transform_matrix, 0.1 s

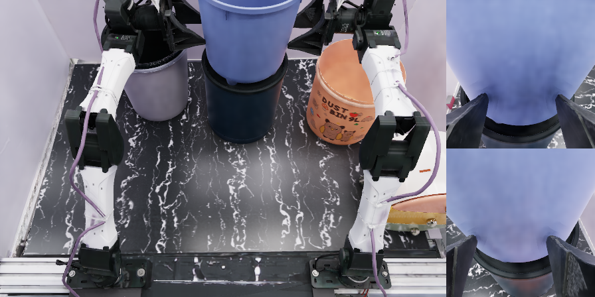R 496 -151 371, 10 100 -2, 99 -10 -7, 76. L 507 74 372, -1 -100 6, -100 1 5, 75. Camera -182 14 958, 51 0 -86, 1 -100 0
right matrix: 0.076 0.992 0.097 0.496 0.013 -0.099 0.995 -0.151 0.997 -0.074 -0.020 0.371; gripper: 0.076
left matrix: 0.054 -0.999 -0.005 0.507 0.059 0.008 -0.998 0.074 0.997 0.054 0.059 0.372; gripper: 0.075

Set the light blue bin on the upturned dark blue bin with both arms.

right matrix: 0.025 0.991 0.135 0.491 0.011 -0.135 0.991 -0.166 1.000 -0.023 -0.015 0.388; gripper: 0.075
left matrix: 0.025 -0.999 0.028 0.503 0.078 -0.026 -0.997 0.085 0.997 0.027 0.077 0.388; gripper: 0.074
